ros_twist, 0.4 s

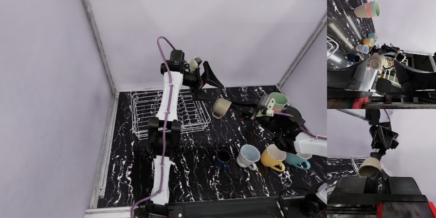R 337 1 316, 50 82 28, 72 -57 39, 7. L 379 60 340, -1 -95 -31, -16 -31 94, 88. Camera -115 290 836, 64 -3 -77, -5 -100 0

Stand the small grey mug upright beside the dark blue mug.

right_twist: {linear: {x: -0.063, y: 0.073, z: -0.146}, angular: {x: -0.73, y: 0.68, z: -0.02}}
right_gripper: {position: 0.001}
left_twist: {linear: {x: 0.031, y: 0.047, z: 0.002}, angular: {x: 0.01, y: 0.02, z: 0.07}}
left_gripper: {position: 0.087}
